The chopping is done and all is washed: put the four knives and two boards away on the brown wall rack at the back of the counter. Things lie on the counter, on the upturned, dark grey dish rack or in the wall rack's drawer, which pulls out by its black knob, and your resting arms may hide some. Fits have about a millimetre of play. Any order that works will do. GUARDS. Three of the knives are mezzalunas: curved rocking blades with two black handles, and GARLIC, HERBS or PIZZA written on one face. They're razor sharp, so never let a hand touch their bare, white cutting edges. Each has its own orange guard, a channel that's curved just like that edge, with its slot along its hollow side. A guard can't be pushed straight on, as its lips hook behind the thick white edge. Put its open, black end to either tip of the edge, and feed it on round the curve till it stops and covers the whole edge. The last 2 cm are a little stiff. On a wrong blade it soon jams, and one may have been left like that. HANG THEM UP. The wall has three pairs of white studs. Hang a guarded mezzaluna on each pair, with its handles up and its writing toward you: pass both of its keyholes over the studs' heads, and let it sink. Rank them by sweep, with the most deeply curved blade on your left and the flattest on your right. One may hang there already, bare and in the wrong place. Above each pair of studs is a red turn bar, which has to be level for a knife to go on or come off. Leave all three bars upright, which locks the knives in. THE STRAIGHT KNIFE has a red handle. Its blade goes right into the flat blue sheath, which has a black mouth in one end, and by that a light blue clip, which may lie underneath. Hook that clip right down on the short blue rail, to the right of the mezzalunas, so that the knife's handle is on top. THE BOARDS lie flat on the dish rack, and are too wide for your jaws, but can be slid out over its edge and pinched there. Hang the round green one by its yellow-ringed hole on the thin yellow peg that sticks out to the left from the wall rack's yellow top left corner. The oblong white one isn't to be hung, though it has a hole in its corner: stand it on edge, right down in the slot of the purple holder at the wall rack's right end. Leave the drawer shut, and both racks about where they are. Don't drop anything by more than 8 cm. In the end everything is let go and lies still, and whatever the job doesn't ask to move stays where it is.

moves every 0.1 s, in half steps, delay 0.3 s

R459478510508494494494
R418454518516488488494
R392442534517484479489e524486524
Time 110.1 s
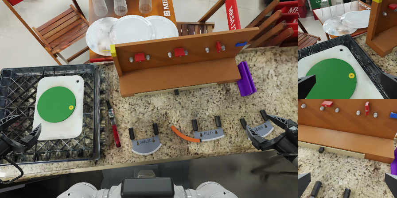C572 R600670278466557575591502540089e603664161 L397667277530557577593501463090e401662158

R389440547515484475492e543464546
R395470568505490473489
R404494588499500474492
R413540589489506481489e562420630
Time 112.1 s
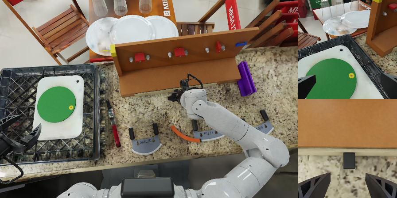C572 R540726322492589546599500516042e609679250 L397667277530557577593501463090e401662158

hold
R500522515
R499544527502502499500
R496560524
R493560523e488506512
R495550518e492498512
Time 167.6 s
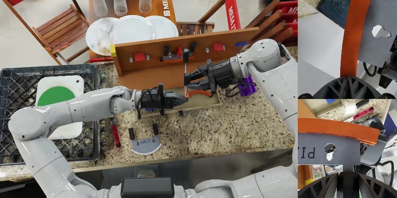C572 R535663313418556490492471405024e601615242 L539672299599485496490419558004e407653269

R498500496 L501514522504498500500
L501510517
L500508515503498501500
L499508512
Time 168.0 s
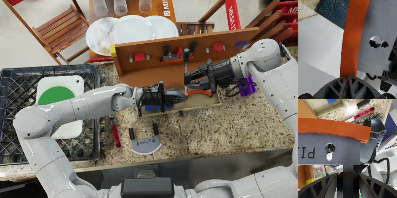C572 R535663313418556490491471405024e601615242 L540674302599484496489417554004e409655270

L499506512
L492500502496498502500
L488496492494498501500
L446506498
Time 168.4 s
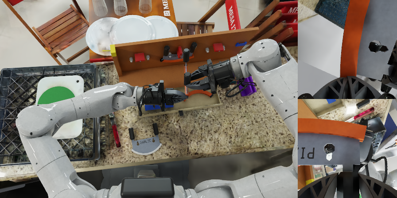C572 R536663313418556490491471405024e601615242 L540674303599484495489416553004e410655271

L409516504
L405520513501498502500
L416516510
L454508506
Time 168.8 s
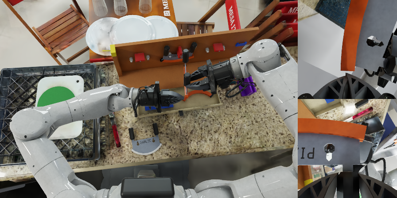C572 R535663312418556489492470405024e601615242 L533675302599484496489417555004e405655268

L484504508e488510488
Le496510495
hold
hold
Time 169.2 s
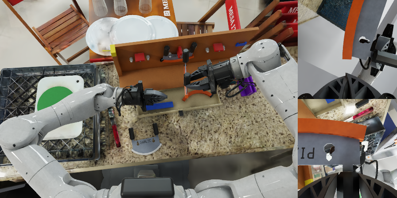C572 R535663313418556489492470405024e601615242 L520677304599484496489417554004e398656261

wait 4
R524524529506520493490 L470518478489502509500
R550550556509542487490 L441534457477504517500
R561560560511560486490 L441536452457504526507
R558560559513572485490 L455532455442504536507
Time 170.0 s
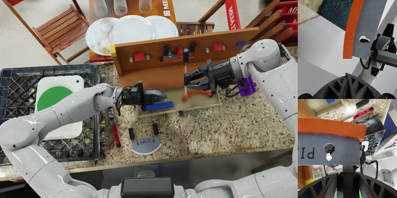C572 R536664314418557493489472405024e602616241 L519678303599486496491418556004e396656259

R554554555516574491490 L466524459440502541508
R550556552517572494490 L470520463440498541505e477472455
R549558554519570498490 L474518463441494540506e479482459
R548560557522570501490 L476518467443490539500
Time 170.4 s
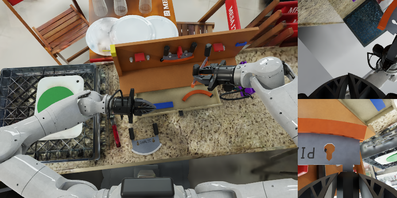C572 R549676330433564537443486419024e609618231 L508687294600508495509444582011e389649250

R549564568526568504490e516546535 L478518471444484541507
R548572575525564506490e498540578 L479520472444480541505
R533560571513538505490 L480520472449478541507
R515546566504514500490 L481524473449474543500
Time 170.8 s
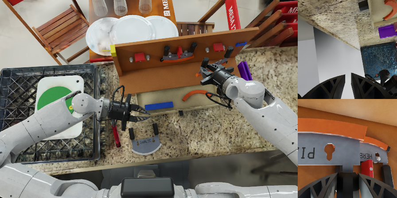C572 R562686345467554577408499461024e614625227 L502694287593536491513491599019e386643242

R508516542 L483524477454468543506
R501508511 L481524478457466544500
L481526478458462543506
L483528482461460544505
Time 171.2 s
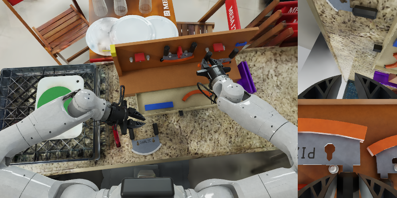C572 R569696359487545588401499486024e612629240 L497700282579560489488533594027e387637241

L480530481464458545507
L479530483467454548505
L475532483472450550506e594382512
L473534488475448551500e616380508
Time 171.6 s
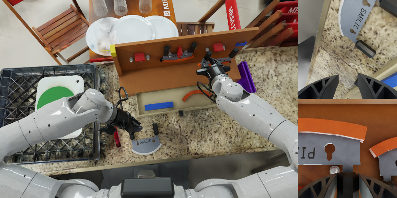C572 R569696360487545588401499486024e611629241 L493706278560579487448551569035e392628243

L469538490480448553500
L470538496486446551500
L467542495490444551500
L468546497493442552500
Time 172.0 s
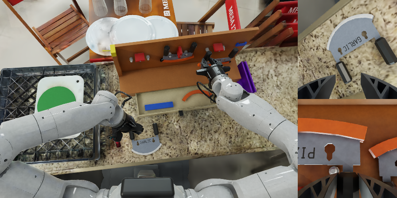C572 R569697360487545588401499486024e611629242 L489712274536592486413539530041e411608246

L468554497495460537500e574498532
L471560500497478523500e533522544
L487538495498490510500
L493514494
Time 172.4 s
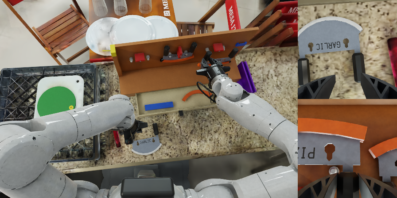C572 R569697360487545588401499486024e611629242 L484721274509599488401508487041e435597248

L497502499
hold
hold
hold
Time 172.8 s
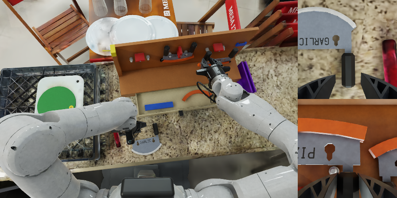C572 R569697360487545588401499486024e611629242 L481727274503599488402501480041e438599253

R500484509502500499490
R499466518506500499490
R497462528
R495466533
R496484528
R496498526
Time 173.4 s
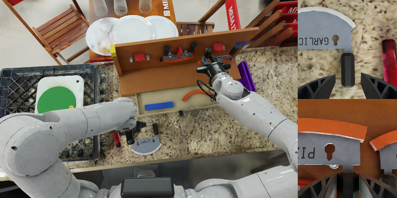C572 R569693362487543589401500486024e610629242 L481727274503599488402500480041e439599253

R498506519
R499502516
R500500513
R499500512
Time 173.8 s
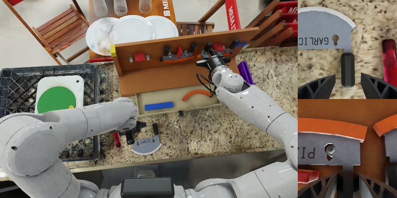C572 R568690368487542590401500485024e607627246 L481727274503599488402500480041e439599253

R500500509
R500500509
R500500504
hold
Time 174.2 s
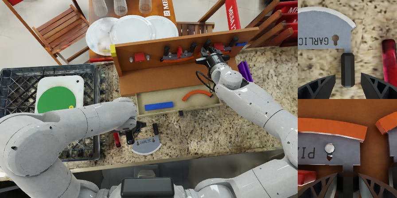C572 R568690370487542590401500485024e606627248 L481727274503599488402500480041e439599253

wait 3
R498500501
R499504498
R499508498
R499512498
R501514497
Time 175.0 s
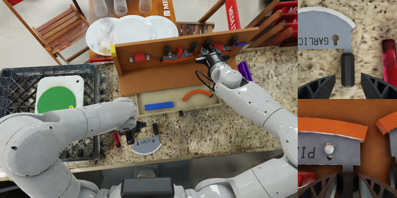C572 R568690371487543590401500486024e606627249 L481727274503599488402500481041e439599253

R501510497499500498514
R501506497497498499512
R501506497498498501510
R503506497
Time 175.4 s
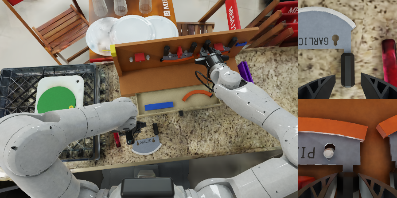C572 R567692371487542590401500486024e605628249 L481727274503599488402500481041e439599253

R503508497
R503508497
R504506494
R504502489
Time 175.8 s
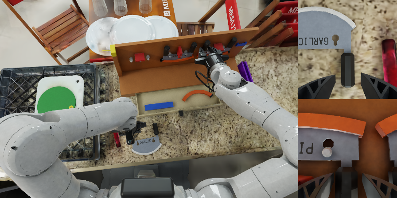C572 R567691371486542590401500485035e606628249 L481727274503599488402500481041e439599253

R506486466
R509474443
R537476465500500500477
R566482494500500500477
R571492516500504500474
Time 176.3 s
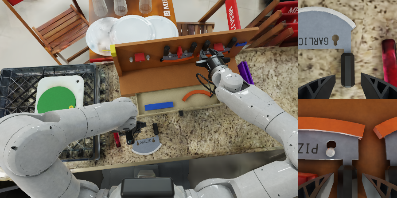C572 R568690366487543589401500485035e608628245 L481727274503599488402500481041e439599253

R559500523501504502485
R521516512
R493526499
R480528496
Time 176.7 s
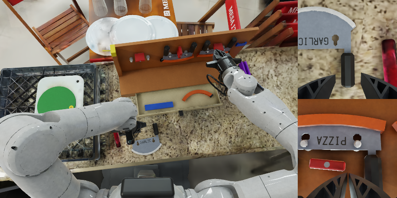C572 R579687365487542590401500485001e612629238 L481727274503599488402500481041e439599253

R484526499
R497532499
R506534499
R516526501
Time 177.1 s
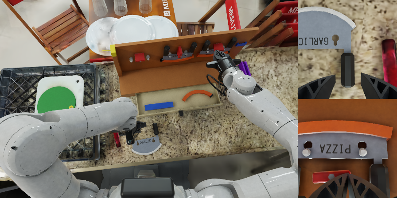C572 R579691366487542590401500486000e612630240 L481727274503599488402500481041e439599253

R521520502
R514512498
R508506494
R505494478
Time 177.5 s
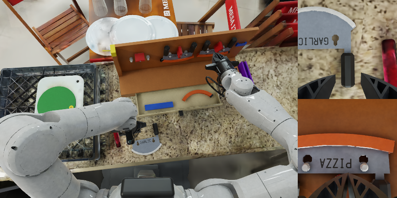C572 R580695366487542590401500485000e612631242 L481727274503599488402500481041e439599253

R507484462
R506478451
R506476447
R503486468e524524456
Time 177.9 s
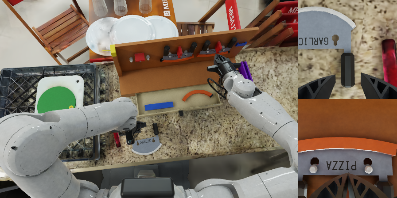C572 R582696365487542590401500486000e613632240 L481727274503599488402500481041e439599253

R500496491e512518483
hold
hold
hold
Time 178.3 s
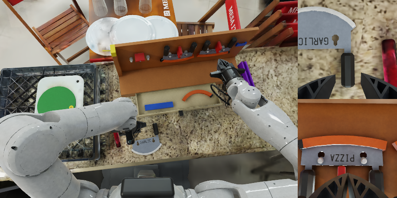C572 R583692356487543590401500486000e618635229 L481727274503599488402500481041e439599253

hold
R489504467494492483514
R477508436487484466507
R467512438483472453506
R466518454477464440500
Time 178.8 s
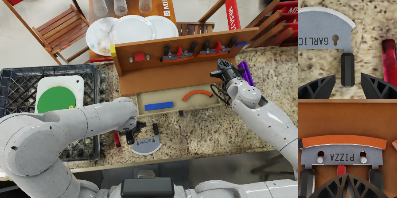C572 R583692355487544589401503485001e618635228 L481727274503599488402500481041e439599253

R471522465476458438506
R469522470477454440505
R474526472473452442507
R472524473474448444505
